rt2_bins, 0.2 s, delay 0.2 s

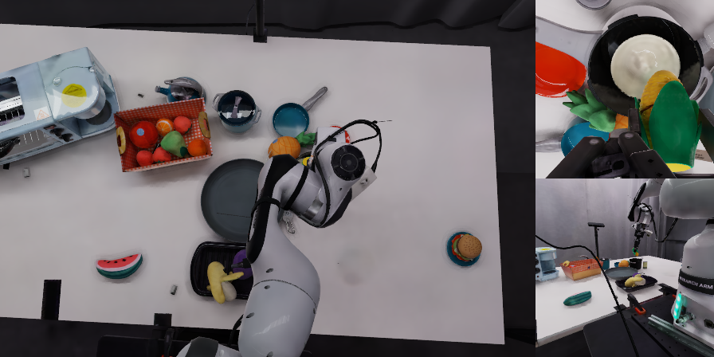R 680 -258 169, 18 12 -98, -71 70 -4, 47. Camera 422 -162 1317, 19 1 -98, 7 -100 0

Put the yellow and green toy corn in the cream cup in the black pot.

0 129 123 127 127 128 128 234
